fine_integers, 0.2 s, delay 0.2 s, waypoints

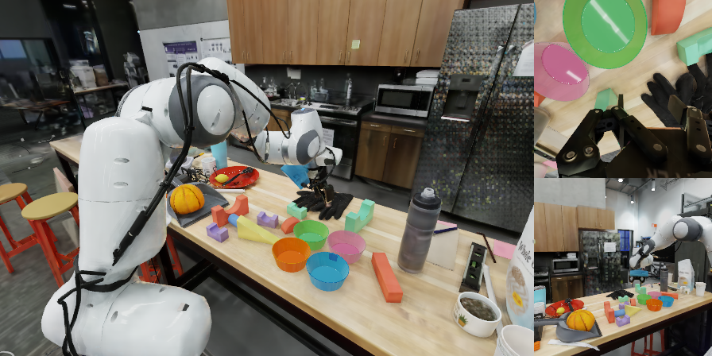R 666 -104 118, 20 -16 -97, 68 73 2, 66. Camera -128 -323 611, 78 44 -44, 47 -88 -4
66579,-10434,11802,10635,26888,-1094,6553

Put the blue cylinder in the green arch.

62379,-4842,12131,14294,26042,-1353,6547
